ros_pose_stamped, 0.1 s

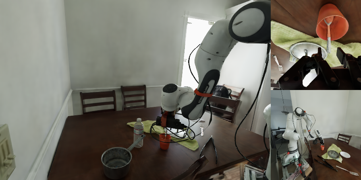R 496 -190 139, 18 -46 -87, 93 37 0, 36. Camera 167 573 556, 61 -77 -21, -78 -63 3
pose: {position: {x: 0.4955, y: -0.1895, z: 0.1391}, orientation: {x: 0.545, y: 0.799, z: -0.143, w: 0.210}}
gripper: {position: 0.0358}

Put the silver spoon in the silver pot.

pose: {position: {x: 0.5070, y: -0.2018, z: 0.1207}, orientation: {x: 0.560, y: 0.787, z: -0.151, w: 0.211}}
gripper: {position: 0.0362}
